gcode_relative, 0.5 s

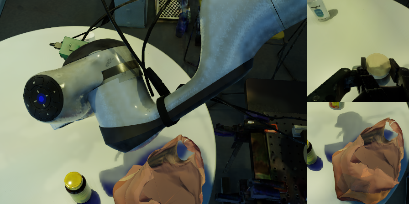R 610 -46 157, -12 -58 -81, -97 24 -3, 40. Camera 473 395 815, 4 -54 -84, -100 -7 0

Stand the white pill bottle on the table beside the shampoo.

G91 G1 X38.2 Y14.1 Z-21.6 A-5.6 B2.7 C5.0 S0.5
